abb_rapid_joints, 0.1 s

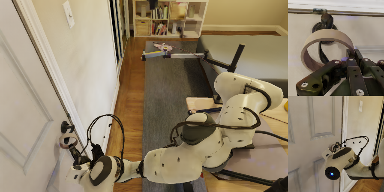R joints 58 87 -58 -74 -34 139 32, 799 99 82, 65 -74 -16, -13 10 -99, 7. Camera 434 540 859, 0 -72 -69, -100 0 0
MoveAbsJ [58.4,86.6,-58.0,-73.7,-34.4,138.6,32.0], vmax, fine, tool0;
g_MoveTo 6.7;

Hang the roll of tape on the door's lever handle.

MoveAbsJ [56.7,85.1,-57.4,-76.6,-37.6,141.6,35.6], vmax, fine, tool0;
g_MoveTo 0.0;
